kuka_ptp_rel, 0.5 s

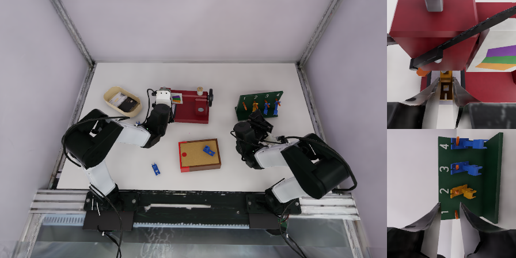R joints 32 85 17 40 67 105, 329 -268 120, 78 -60 -16, -24 -6 -97, 24. L joints -36 103 38 41 -30 -12, 393 118 73, 94 -6 -34, -6 -100 0, 14. Camera -147 -22 874, 48 2 -88, 2 -100 -1

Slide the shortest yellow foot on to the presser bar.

R: GRIP(23.3)
L: PTP_REL {A1 0.77, A2 1.25, A3 1.60, A4 -0.16, A5 0.69, A6 0.34}
L: GRIP(0.0)
